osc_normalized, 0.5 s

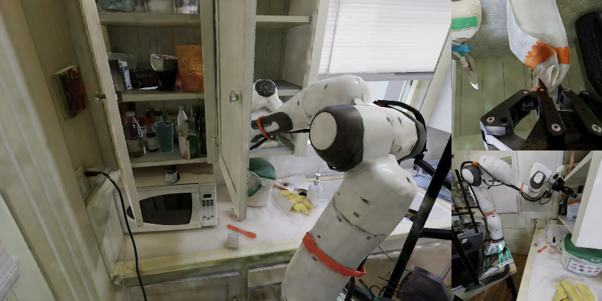R 535 -409 531, 66 -53 -53, 68 73 11, 16. Camera -63 431 824, 58 -71 -41, -77 -63 0

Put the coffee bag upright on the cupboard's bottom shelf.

[0.001, 0.003, 0.000, 0.000, 0.000, 0.000, 1.00]
